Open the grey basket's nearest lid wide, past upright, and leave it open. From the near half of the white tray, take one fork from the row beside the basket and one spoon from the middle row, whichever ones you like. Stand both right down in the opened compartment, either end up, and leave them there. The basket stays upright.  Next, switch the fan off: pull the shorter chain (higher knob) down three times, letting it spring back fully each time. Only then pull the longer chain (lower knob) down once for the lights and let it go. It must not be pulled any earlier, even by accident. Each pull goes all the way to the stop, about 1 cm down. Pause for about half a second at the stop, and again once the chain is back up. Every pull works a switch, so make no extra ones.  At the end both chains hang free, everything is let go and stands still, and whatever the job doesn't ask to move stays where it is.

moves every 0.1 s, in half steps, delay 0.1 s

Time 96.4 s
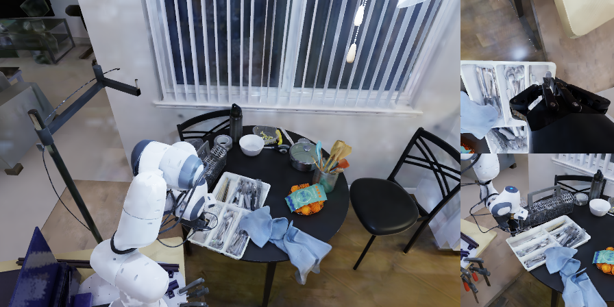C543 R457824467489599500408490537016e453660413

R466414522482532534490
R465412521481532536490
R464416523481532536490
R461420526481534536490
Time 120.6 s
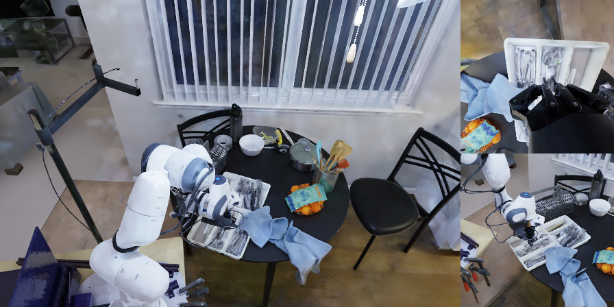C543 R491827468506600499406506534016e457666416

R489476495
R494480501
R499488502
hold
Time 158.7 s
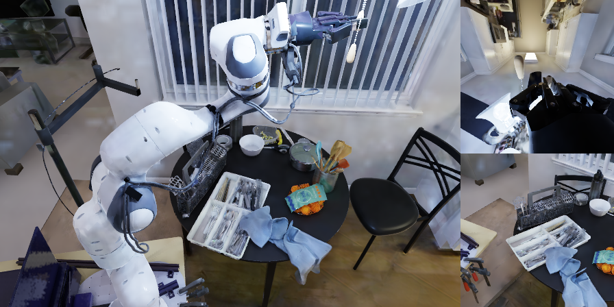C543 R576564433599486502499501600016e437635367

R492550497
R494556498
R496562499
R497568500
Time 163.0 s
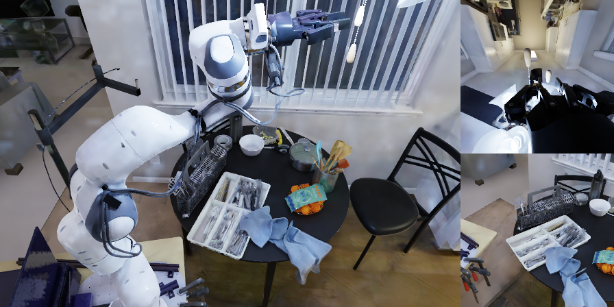C543 R564563429599484502498500600040e427634360

R485588432
R489578440
R505560456
R516542472
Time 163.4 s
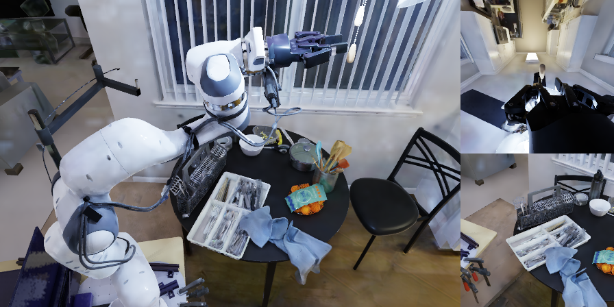C543 R563573420599486502498500600040e420634354

R519528484
R523518492
R524512498
R527508500
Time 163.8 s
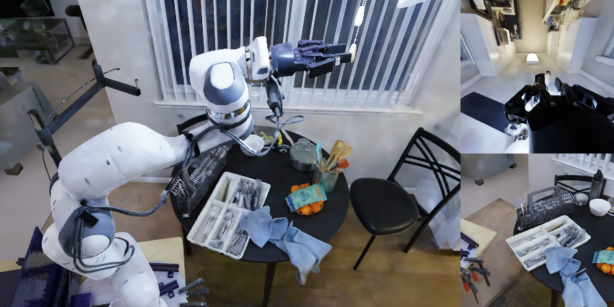C543 R566576417599487502498500600040e419634353

R528502503
R529498501
R528494503
R528492503
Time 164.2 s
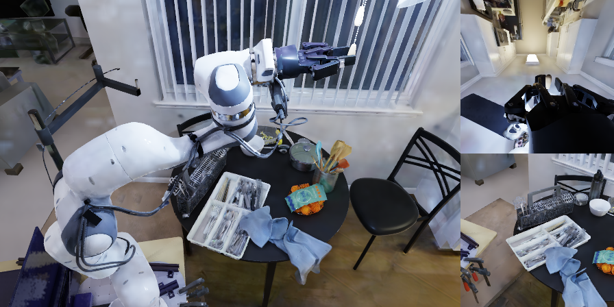C543 R568577417599487502498500600040e421634354

R523494502
R518494503
R513496502
R510496503
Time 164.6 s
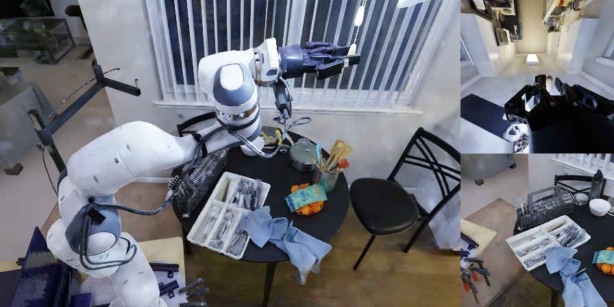C543 R570577417599487502498500600040e423634355

R509496501
R509496501
R509498501
R506500502
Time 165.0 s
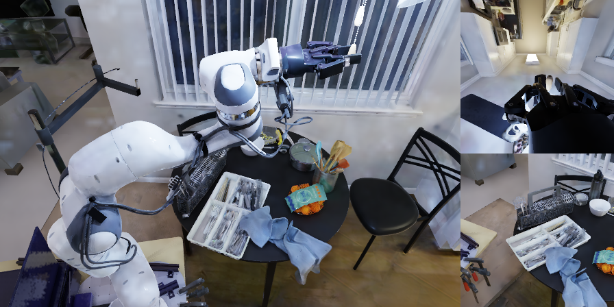C543 R571576417599486502498500600040e423634355

hold
hold
R498500503
hold
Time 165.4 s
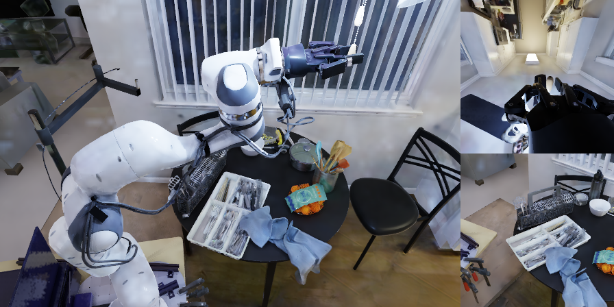C543 R572576418599486502498500600040e424634356

hold
hold
hold
hold
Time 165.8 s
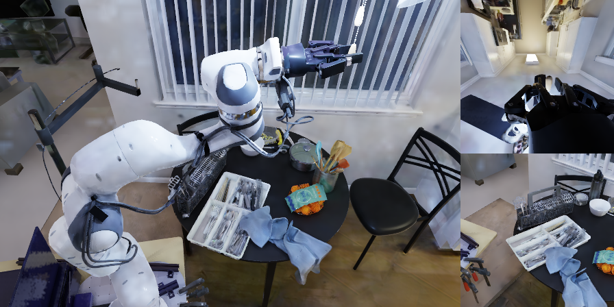C543 R572576418599486503497499600040e424634356

R498502499498500499460
R498502499498500499460
R498502499498500499462
R498502499498500499472
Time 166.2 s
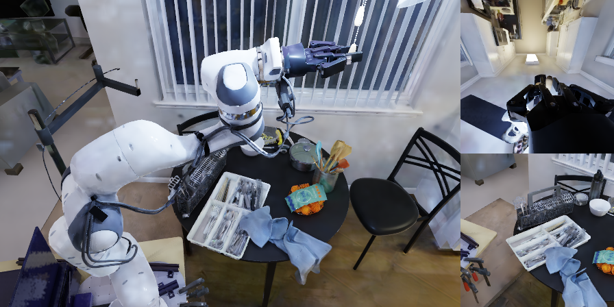C543 R572576418599486502497499600024e424634356

R498502499498500499481
R498502499498500499485
R498502499498500499485
R498502499498500499485
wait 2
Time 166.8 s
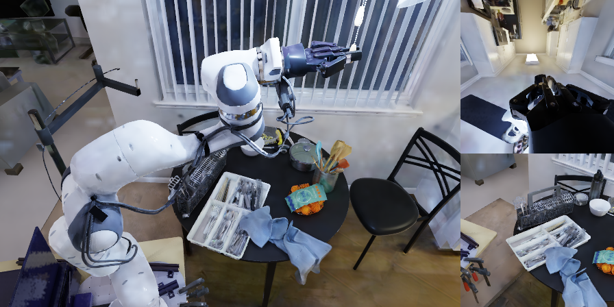C543 R572576417599486502498500600016e424634356

hold
hold
R496516502
R496532502
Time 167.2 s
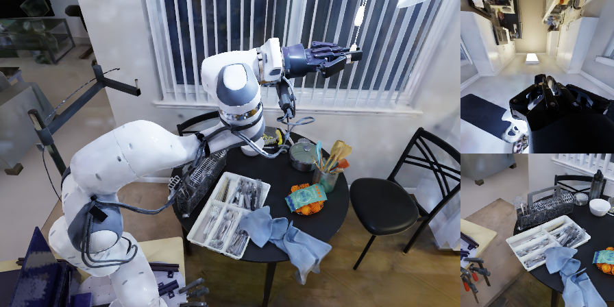C543 R572576417599486502498500600016e424634356

R497544500
R498554499
R498558499
R498548499501500506490
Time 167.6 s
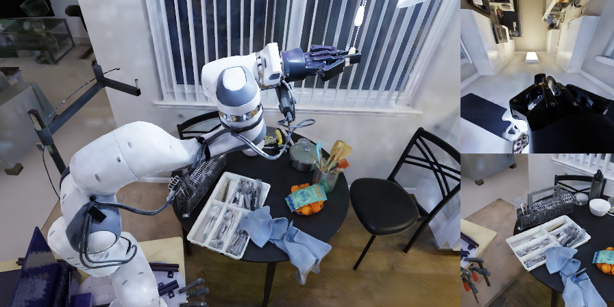C543 R572578418599484502498501600016e423634356

R498546499502500507490
R500552500502500507490
R503558500502500507490
R506564499501500508490
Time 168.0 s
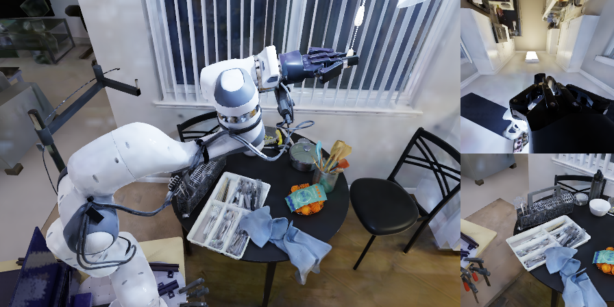C543 R571579418598483503498501600016e422634355

R507570500503500510490
R510570500503500510490
R512570501502500511490
R512570501503500512490
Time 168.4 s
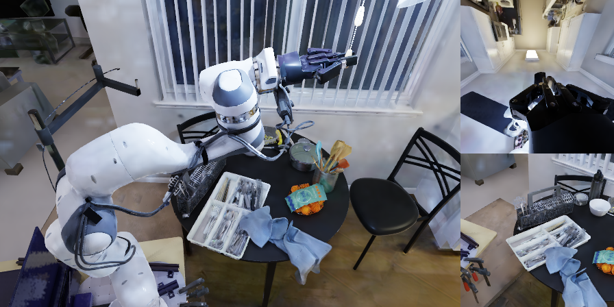C543 R570579417598481502498501600016e421634355

R513570502503500512490
R513570502503500512490
R513570502502500514490
R513570502502500514490
R513570502502500514490
R514570501502500514490
R514556501502500514490
R514540501502500514490
R514524501502500514490
R514508501502500514490
R516492502502500511490
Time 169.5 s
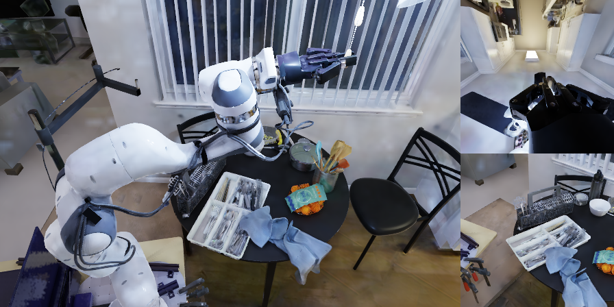C543 R570579417598482503498501600016e421634355

R516476502501500508490
R518482503502500507490
R519492504502500507490
R518500506502500507490
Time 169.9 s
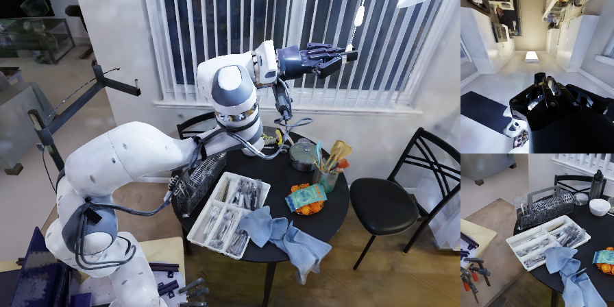C543 R569576417599483503497501600016e421634355

R518500503502500507490
R518500503502502507535
R516500502502502507535
R515500503502502504535
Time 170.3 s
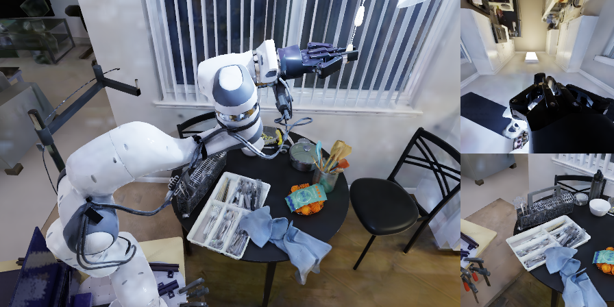C543 R570576417599485503497501600020e422634355

R509496501500502503526
R503492500502502501518
R497490498500502500509
R495492496
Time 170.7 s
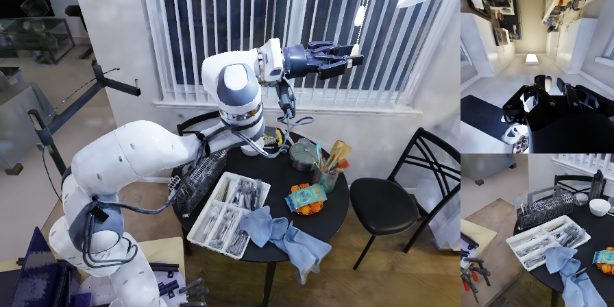C543 R572576418599487502498500600050e424634356

R495498496
R497502498
R497504498
R497504498
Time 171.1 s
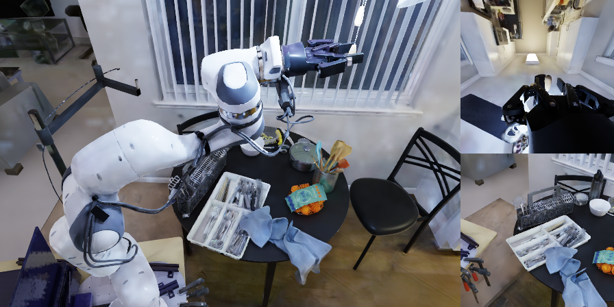C543 R572575418599486502498500600050e424634356

R497504498
R497504498
R470506498500500500505
R442510498500500500505
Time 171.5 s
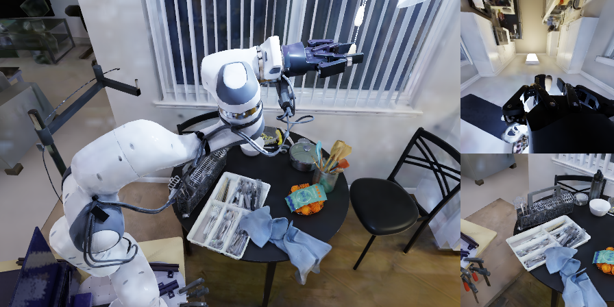C543 R572575418599486502498500600051e424634356

R416514496500500500509
R398518495500500500505
R395522491500500500509
R404524489498500499505
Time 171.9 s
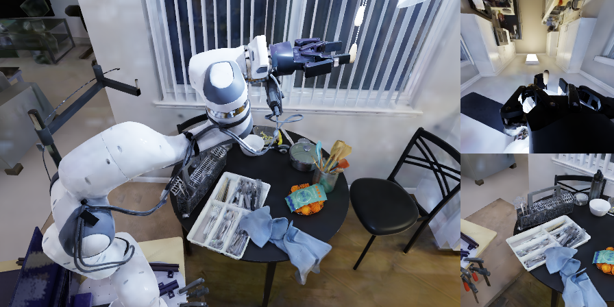C543 R563575418599487502498499600061e418634353

R418526490
R444522492
R455520494498500499505
R461518496498502499505
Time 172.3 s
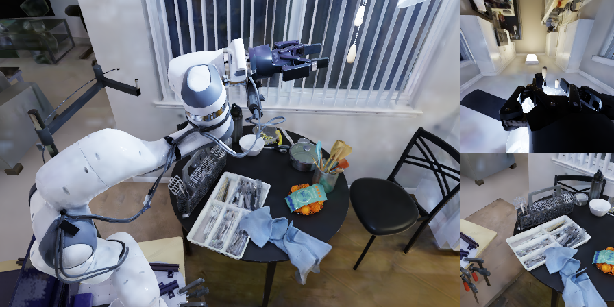C543 R553577417599487503497500600066e410636348

R464516499
R466512500
R467510498
R470510498
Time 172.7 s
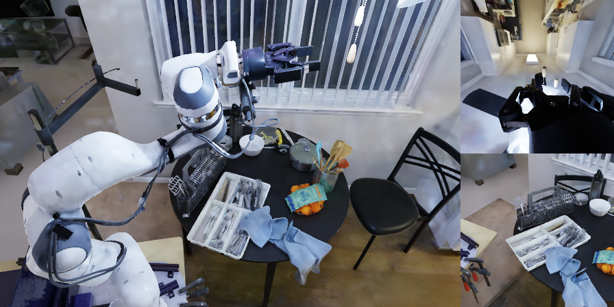C543 R549578417599487502498500600071e407637346

R470510498
R471510499
R477508501
R483508500
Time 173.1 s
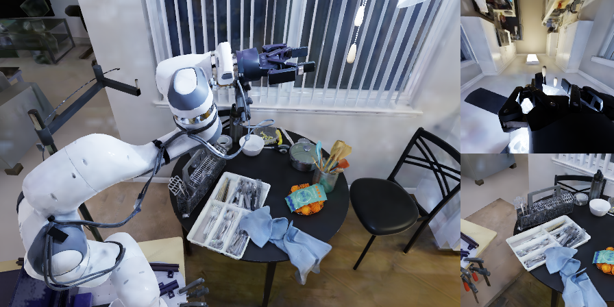C543 R546579417599487502498500600071e405638345

R487506501
R489506502
R490506503
R490506503
R492504501
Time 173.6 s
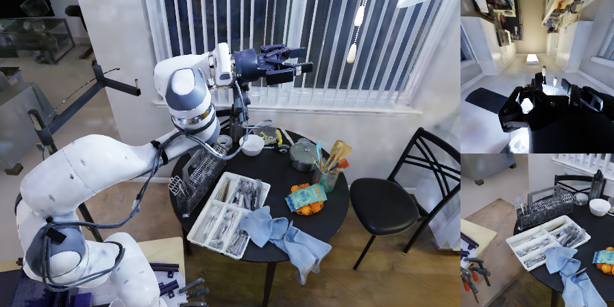C543 R545579417599487502498500600070e404638344

R493502500
R497500498
hold
hold
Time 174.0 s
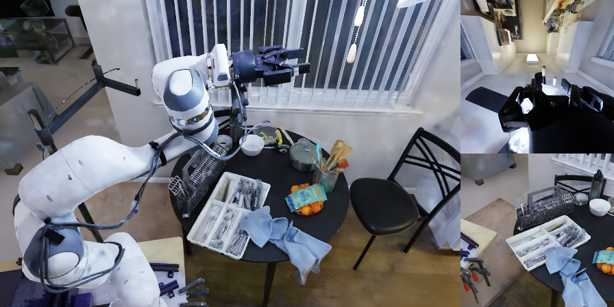C543 R544580417599487502498501600070e404638344

hold
hold
hold
hold
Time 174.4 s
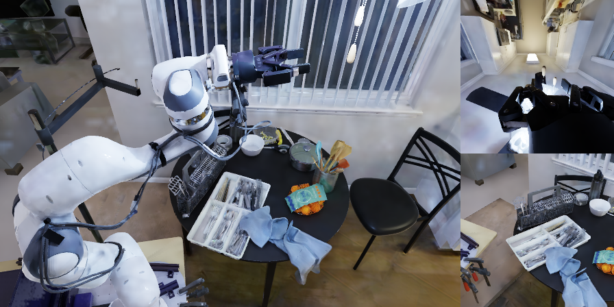C543 R544580417599486502498500600070e403638344

hold
hold
hold
hold
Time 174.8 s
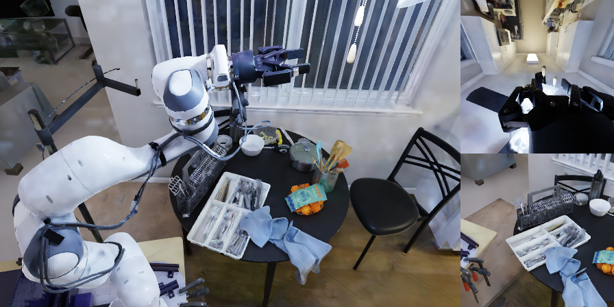C543 R544580417599486502498500600070e403638344

hold
hold
hold
hold
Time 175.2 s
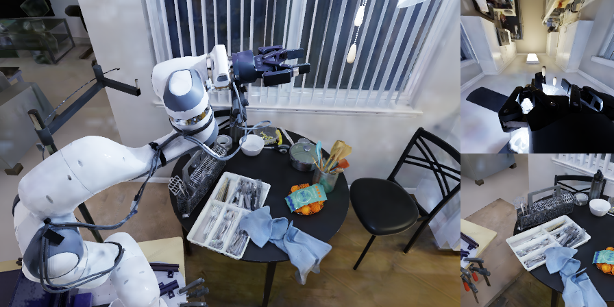C543 R544580417599486502498500600070e403638344

hold
hold
hold
hold
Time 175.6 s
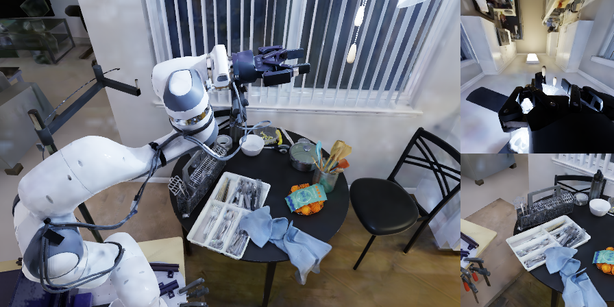C543 R544580417599486502498500600070e403638344

done
